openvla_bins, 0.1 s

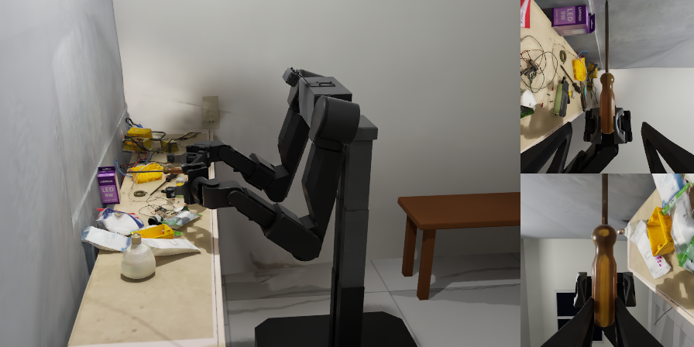R -227 -11 1843, -24 35 -90, 1 93 36, 18. L -226 11 1782, -56 -28 78, 0 -94 -34, 70. Base. Camera 787, 0 -94 -34

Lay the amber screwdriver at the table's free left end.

128 128 128 128 128 128 0 128 128 128 128 128 128 179 128 128 128
